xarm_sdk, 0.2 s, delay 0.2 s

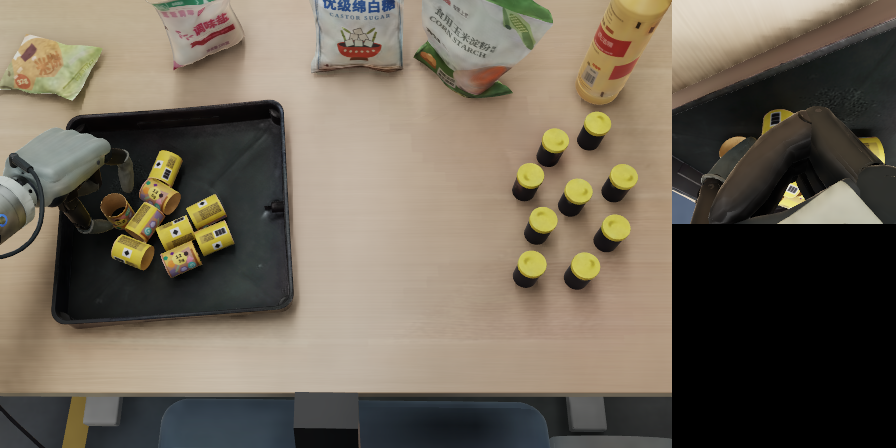R 371 -346 248, 36 72 -60, 84 3 54, 105, tips -26 64 141, -33 159 141, -32 75 86, -48 77 74, -62 75 62. L 384 282 36, -14 -40 -90, 94 -34 0, 44, tips 3 90 125, 20 129 145, 21 76 82, 37 80 72, 54 79 61. Camera 6 -17 867, 39 3 -92, 2 -100 -3
right.set_servo_cartesian([370.8, -346.1, 247.9, 138.0, -36.3, 120.4])
right.set_gripper_position(850)
right.move_thumb(-26.4, 63.7, 141.3)
right.move_index(-33.2, 158.6, 141.2)
right.move_middle(-32.0, 75.3, 85.7)
right.move_ring(-47.5, 77.3, 73.7)
right.move_little(-62.4, 75.2, 62.2)
left.set_servo_cartesian([384.2, 281.8, 36.1, 179.7, 25.4, 69.9])
left.set_gripper_position(356)
left.move_thumb(3.5, 90.0, 125.0)
left.move_index(19.7, 128.8, 144.6)
left.move_middle(21.5, 75.9, 81.6)
left.move_ring(37.5, 80.4, 72.1)
left.move_little(53.6, 79.5, 60.7)

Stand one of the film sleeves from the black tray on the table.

left.set_servo_cartesian([382.4, 281.9, 29.3, 179.9, 25.0, 69.9])
left.set_gripper_position(205)
left.move_thumb(2.2, 94.4, 119.3)
left.move_index(19.8, 121.4, 143.5)
